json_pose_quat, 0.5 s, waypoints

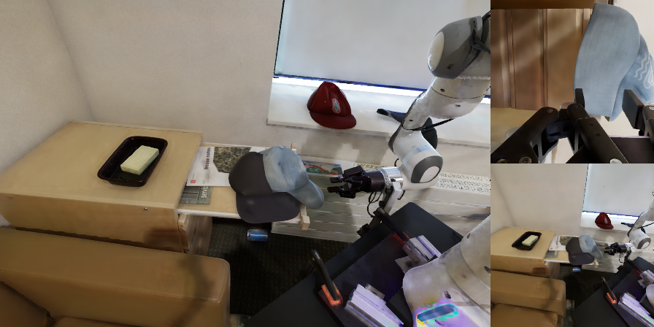R 377 -180 -41, 47 87 -11, 7 9 99, 45. Camera 76 408 525, 62 -44 -65, -54 -84 6
{"arm": {"position": [0.377, -0.180, -0.041], "rotation": [0.157, 0.189, 0.721, 0.647], "gripper": 0.045}}

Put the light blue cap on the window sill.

{"arm": {"position": [0.374, -0.178, -0.056], "rotation": [0.172, 0.181, 0.702, 0.667]}}
